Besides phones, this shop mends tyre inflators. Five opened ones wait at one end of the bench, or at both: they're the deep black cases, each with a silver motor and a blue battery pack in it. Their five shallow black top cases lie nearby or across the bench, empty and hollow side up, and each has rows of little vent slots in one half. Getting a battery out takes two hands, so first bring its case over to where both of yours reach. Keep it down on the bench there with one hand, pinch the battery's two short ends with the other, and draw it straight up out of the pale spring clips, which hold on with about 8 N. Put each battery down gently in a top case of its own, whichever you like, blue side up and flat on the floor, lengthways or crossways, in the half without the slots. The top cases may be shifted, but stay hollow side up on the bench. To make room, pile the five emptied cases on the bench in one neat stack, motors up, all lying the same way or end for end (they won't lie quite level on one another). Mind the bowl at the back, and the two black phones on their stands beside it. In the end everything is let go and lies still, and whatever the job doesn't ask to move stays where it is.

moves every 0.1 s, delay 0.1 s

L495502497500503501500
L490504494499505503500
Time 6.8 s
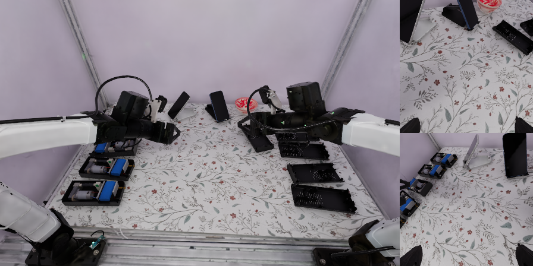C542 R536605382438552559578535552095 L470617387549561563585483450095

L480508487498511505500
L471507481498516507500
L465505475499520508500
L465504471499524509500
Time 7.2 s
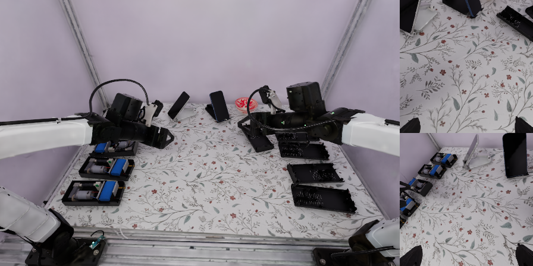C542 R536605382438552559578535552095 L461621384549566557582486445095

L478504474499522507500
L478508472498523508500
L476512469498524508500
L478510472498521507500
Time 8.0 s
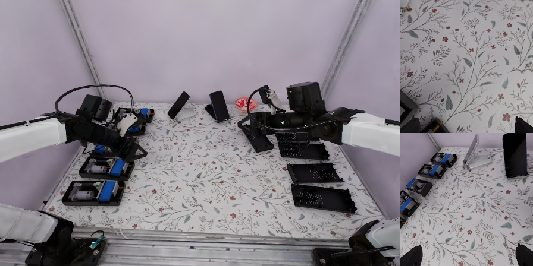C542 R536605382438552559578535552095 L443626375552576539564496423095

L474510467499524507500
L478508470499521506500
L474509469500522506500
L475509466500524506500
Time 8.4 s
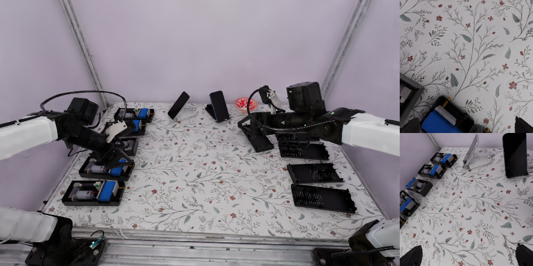C542 R536605382438552559578535552095 L433629370550581531552501415095

L479508469500521504500
L476508468500522505500
L476509466501523505500
L480506469501521504500
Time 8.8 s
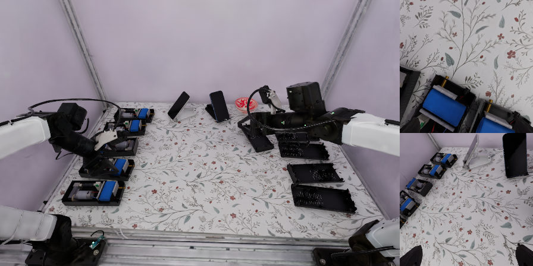C542 R536605382438552559578535552095 L424632364547585524537506407095

L477508468501521504500
L477508467501523505500
L478508469501521504500
L481511472501518504500
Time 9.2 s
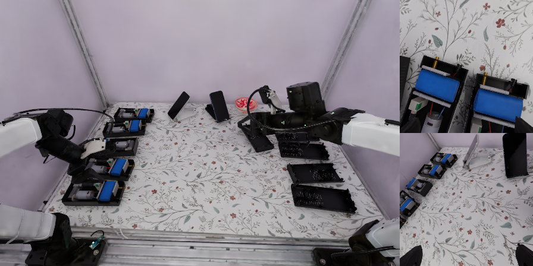C542 R536605382438552559578535552095 L415635358545587519521510403095

L487514475500516503500
L490515478500513503500
L491513481500511502500
L493511484499509502500
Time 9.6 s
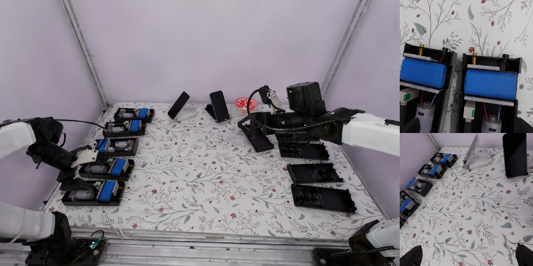C542 R536605382438552559578535552095 L409640353543589516508514401095

L496507488499507501500
L499507490499505500500
L500509491498504499500
L501510491497502498500
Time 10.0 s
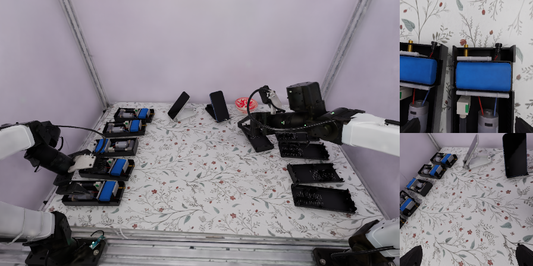C542 R536605382438552559578535552095 L407642351542590514502514401095

L500510493498502499500
L501510495
L501507495
L501504495
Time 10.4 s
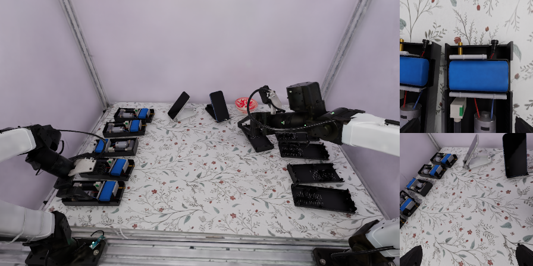C542 R536605382438552559578535552095 L407645350542590513501514401095

L501502496
L502502495497500498500
L502501495497500498500
L502501494497500498500
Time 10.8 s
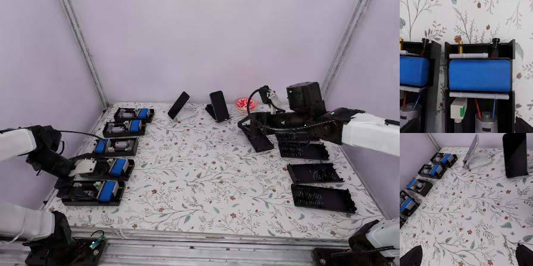C542 R536605382438552559578535552095 L407645351541590514500515401095

L502501495498500498500
L502500496
L503500496
L503500497
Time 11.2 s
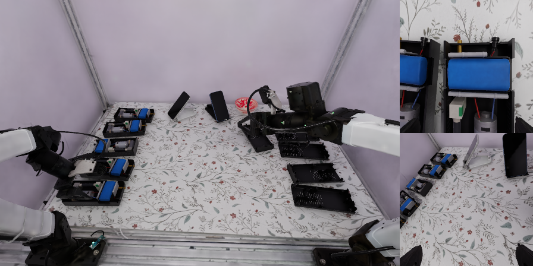C542 R536605382438552559578535552095 L406645351542590513501514401095

L503500497
L502499497
L502499498
L502499499
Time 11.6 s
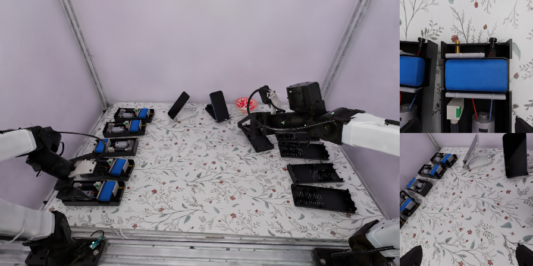C542 R536605382438552559578535552095 L407645350542590512500513401095

L502499500
L501499501
L501499501
hold
hold
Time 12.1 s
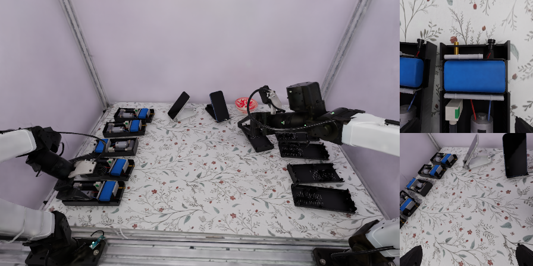C542 R536605382438552559578535552095 L407645349543590512501513401095

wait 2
L501503501497500499500
L501507501494501498500
L502514498490500496500
L502517496488500496500
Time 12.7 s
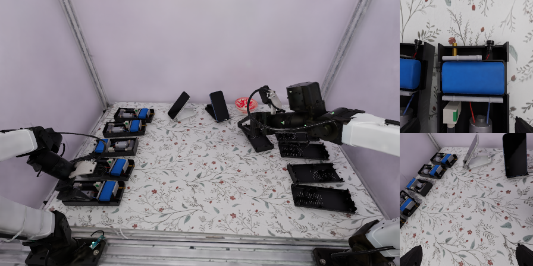C542 R536605382438552559578535552095 L408648349545589507501507400095

L501511499492500497500
L501509499493500498500
L501508499494500498500
L501509498493500498500
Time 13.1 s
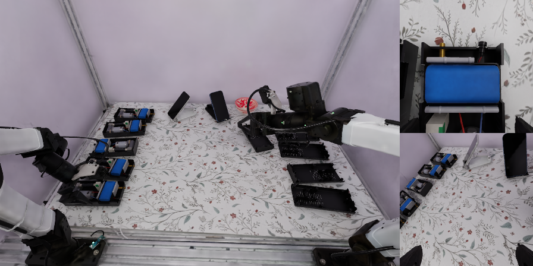C542 R536605382438552559578535552095 L409651347549587498501498400095

L500509497493501499500
L499507501498501501500
L497506505504501503500
L496506508508500504500
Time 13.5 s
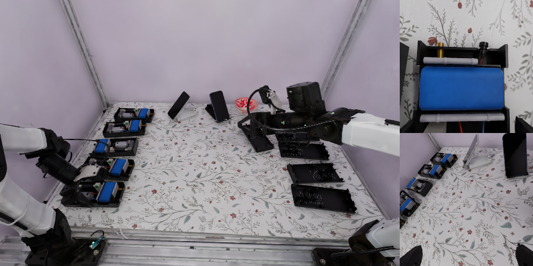C542 R536605382438552559578535552095 L409654346550586494501493400095

L495507508509500504500
L495504509508500504500
L495501509506501504500
L496501508504501503500
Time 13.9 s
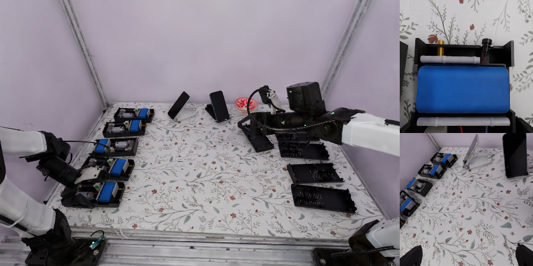C542 R536605382438552559578535552095 L409655347549587499501498400095

L496500506503501503500
L497500505503501503500
L497500505503501503500
L497500504503500502500
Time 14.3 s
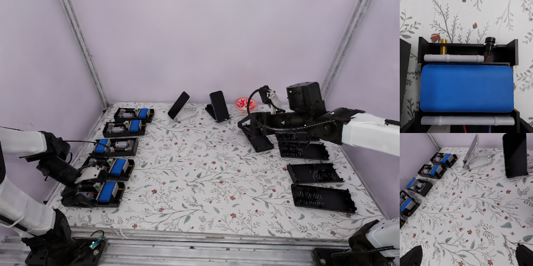C542 R536605382438552559578535552095 L409655347549587500501499400095

L496500503
L497500502
hold
hold
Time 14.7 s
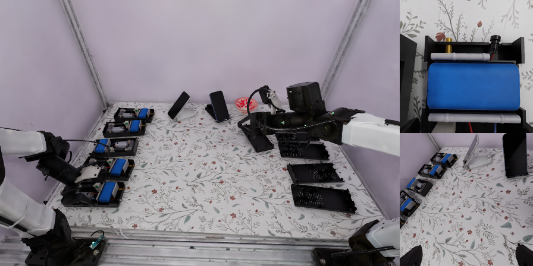C542 R536605382438552559578535552095 L408655348548588502501501400095

hold
L499501499499500501476
L499500499499500501476
L500500500500500501484
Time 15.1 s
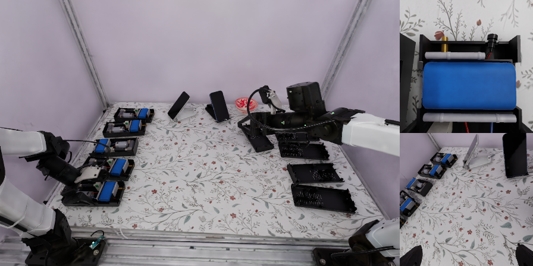C542 R536605382438552559578535552095 L408655348548588501501501400086

L499500500500500500488
L499500500500500500488
L499500500500500500488
L502489502501500499490
L503477503501500498490
L503462503
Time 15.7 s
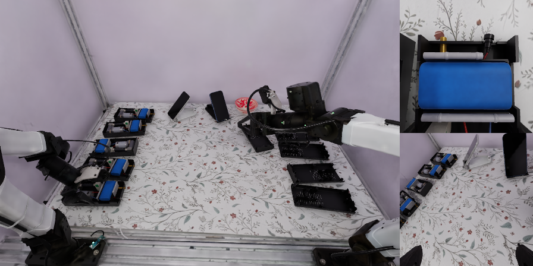C542 R536605382438552559578535552095 L408655348547588501501501400084

L504449503501499497490
L505447501501499496490
L513449499499500495490
L522451497497500494490
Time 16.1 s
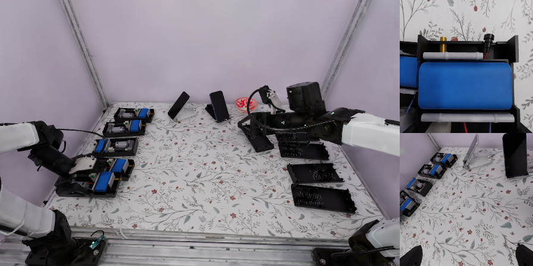C542 R536605382438552559578535552095 L407644351545589506501506400084

L527451500497500494490
L537460506498499493490
L544470511499497492490
L550480515499497491490
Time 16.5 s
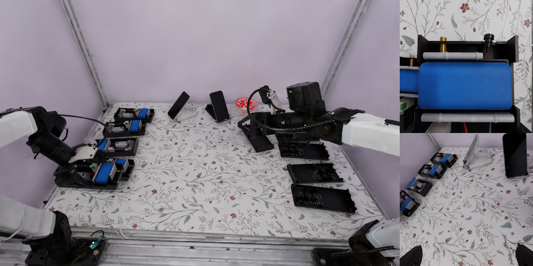C542 R536605382438552559578535552095 L414633352544590503496505400084

L541484515499495491490
R500503500500498499500 L541484522502494490490
R501505501500496498500 L544485527504494490490
R501508501500494498500 L551486531504496490490
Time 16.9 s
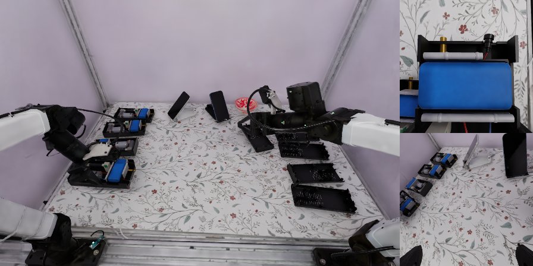C542 R536605381438552559578535552095 L423633353545589501497502400084

R500508500500494498500 L544486527504497490490
R500511501501491496500 L544486530504496489490
R500514501501488495500 L547485531505496489490
R501518502502485494500 L555484532505497489490
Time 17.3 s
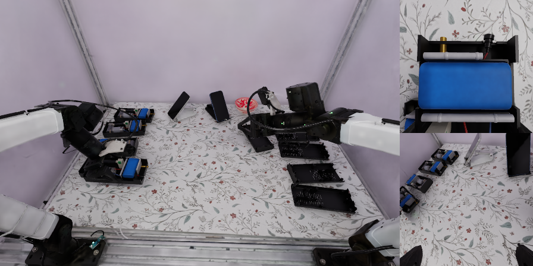C542 R536607382436553555576533556095 L433634357546589501498503400084

R501515501501487495500 L548484528505498489490
R500513500502485495500 L546484530505497489490
R499512499503483495500 L547483531505497489490
R499515500504480495500 L555483533506498489490
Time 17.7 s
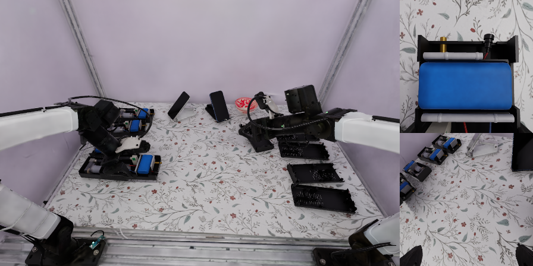C542 R538613383434557549572529563095 L443634361547588502498503400084

R499509501504484496500 L548483528506499490490
R498507501505483497500 L548483529507498490490
R497504502506482497500 L548482531507498490490
R497506503506480496500 L555482534507499490490
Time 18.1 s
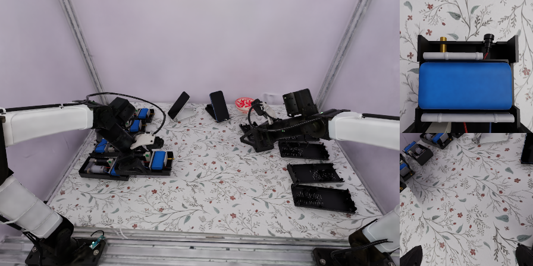C542 R539620383431561540564524573095 L455635366549587502498504400084

R498504503505484497500 L548482530507499490490
R498506501505483497500 L547482530507498490490
R498507500505482497500 L548481530507498491490
R499509502506480497500 L556480533507499491490
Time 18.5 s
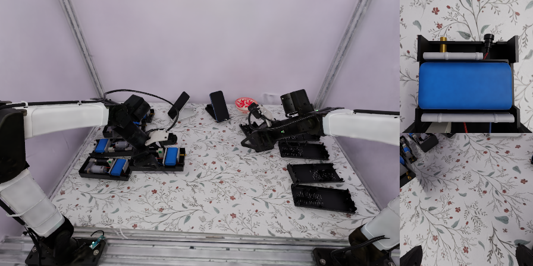C542 R539624384430563532555519582095 L465635371551586503498505400084

R499507502504484498500 L549480530508500490490
R499508500505483498500 L549482529507499490490
R499508500505481498500 L549484528506499491490
R499510502506479497500 L555485530506499492490
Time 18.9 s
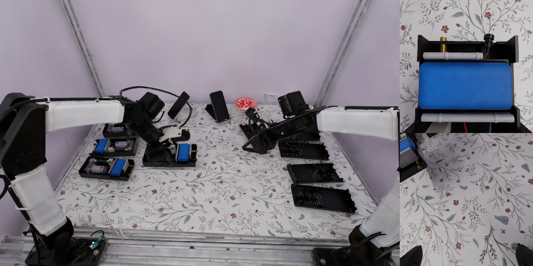C542 R540629385429566525544514589095 L475636376552586504498506400084

R501513502506479497500 L561486530506499492490
R501515500506478497500 L560487529506499492490
R501514499506478498500 L558486528506499491490
R500507498505483499500 L544484524506499491490
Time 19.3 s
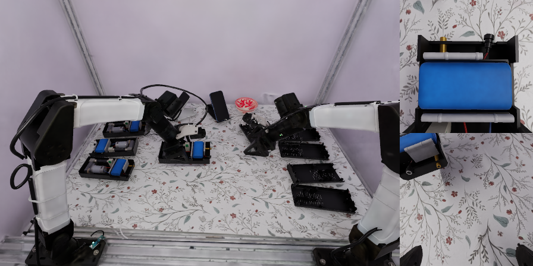C542 R540635387429569517531508595095 L487638381551586504497506400084

R500505498504485500500 L540484521505499492490
R500503497504486501500 L537483520505499492490
R499503499503487501500 L539482521505499492490
R499504499502488501500 L536484516505500492490
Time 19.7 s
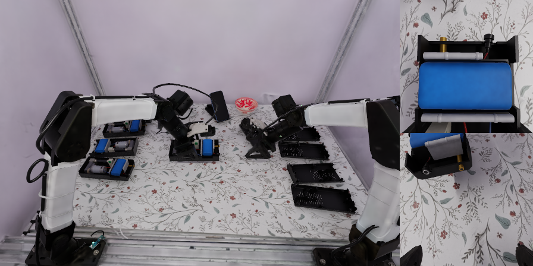C542 R541639387430571511518502598095 L495639385552585505498507400084

R499502498501490502500 L531485512504500493490
R499499498501491503500 L526485510503500493490
R499498498501492503500 L525484511503499493490
R499497499500493503500 L524484511503499493490
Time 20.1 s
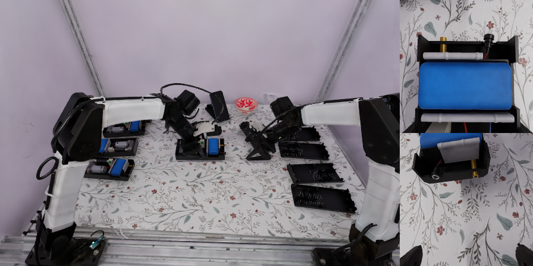C542 R542642387431572508511500599095 L500640387552585505498507400084

R498498499500493503500 L524485510503500494490
R498498499500493503500 L525486510503500494490
R498498499499494503500 L524486509503500494490
R498496498499495503500 L521485508504500494490
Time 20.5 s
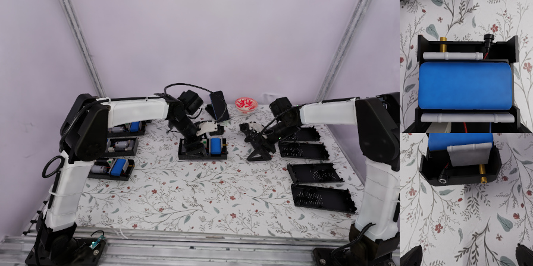C542 R542644388431572506506497600095 L503642388551586505498507400084

R498494498499497504500 L519483507504500493490
R498494498498497504500 L518481507504500493490
R498494498498498504500 L518480507504500492490
R498493498498498504500 L518480507504500492490
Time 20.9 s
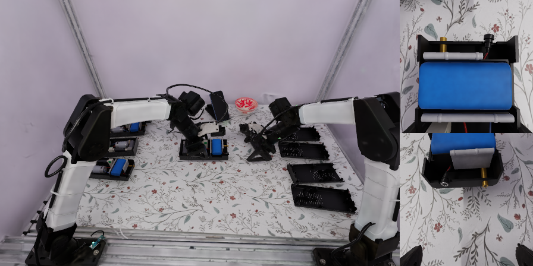C542 R542644388431572505504497600095 L503642388550586505499506400084

R499494498498498503500 L518481507504501492490
R499496498498499502500 L517482507504501493490
R499498498 L514486506503501494490
L509492504502501495490
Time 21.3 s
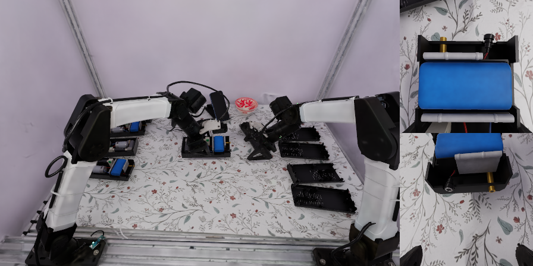C542 R541642387429570503503499600095 L506638390553584508499510400084

L505498501500501497490
L502501499
L501502498
L500502499
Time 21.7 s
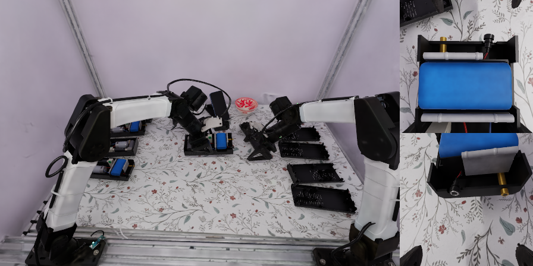C542 R541642387429570502503499600095 L508638391555583508499510401084

hold
hold
hold
L498508500499500501490
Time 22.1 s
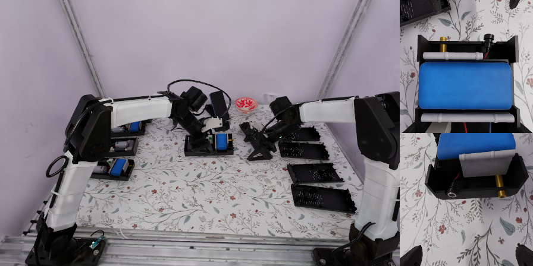C542 R541642387429570502503499600095 L508638390556583507498510400084

L498517500498500503490
R495501501 L497527499496500504490
R491501501 L496534497495500506490
R491501502 L496528498496500505490
R492500502 L496523497496500504490
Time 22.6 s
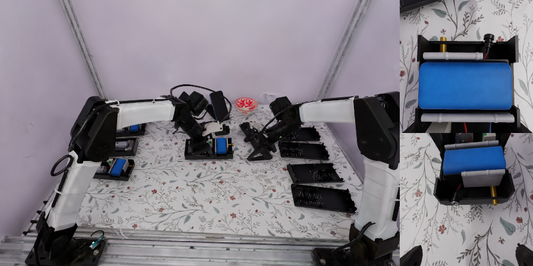C542 R541642387429570502503500600095 L508646390553585504498505400084

R493499503 L496517498497500503490
R495498503 L496514498498500503490
R496498503 L496514497498500503490
R496498503 L495514497498500503490
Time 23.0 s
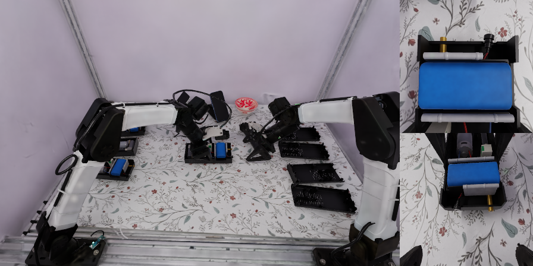C542 R540643387429570502503501600095 L507649390551586502498504400084

R496498503 L495514497498500503490
R497499503 L495514496497500503490
R500500502 L494516496497500504490
L493517495497500504490
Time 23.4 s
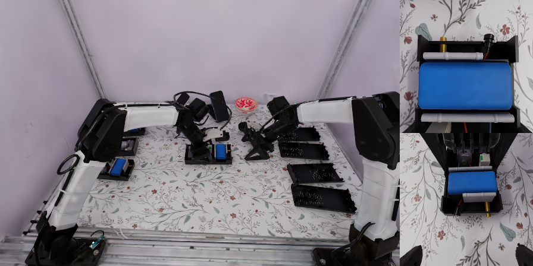C542 R539642387429570503503499600095 L507652390550586501498503400084

R502501500 L494513496497500504490
L494509496498500503490
L495507496498500503490
L495505496
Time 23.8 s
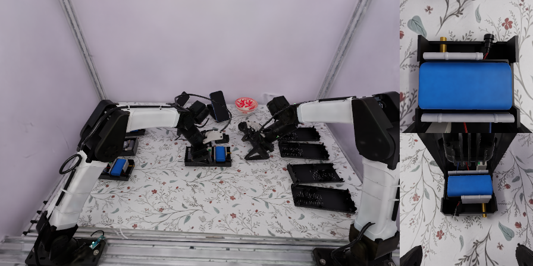C542 R539642388429570503503499600095 L507654390550587501498502400084

L495505496
L495505497
L495505496
L495505497
L495504497
L496503497
L496503498
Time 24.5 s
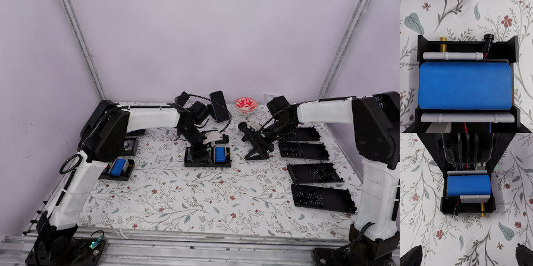C542 R539642388429570503503499600095 L507655389549587499498501400084

L497502499
L498501500
hold
hold
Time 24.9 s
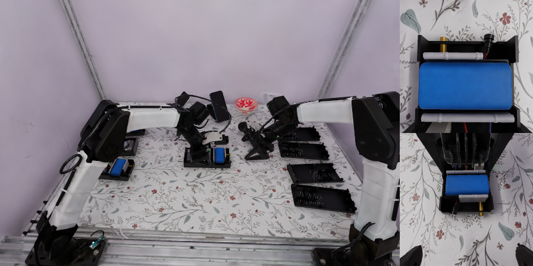C542 R539642388429570503503499600095 L506655389548588499498500400084

hold
L499501500501500500514
L499501500501500500511
L500501500501500500510
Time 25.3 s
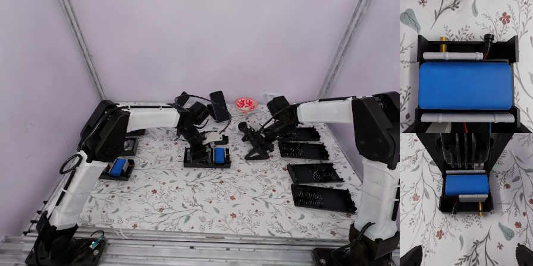C542 R539642388429570503503499600095 L506655389548588499498500400089

hold
L498502499
L498501499
R499501499 L498498500
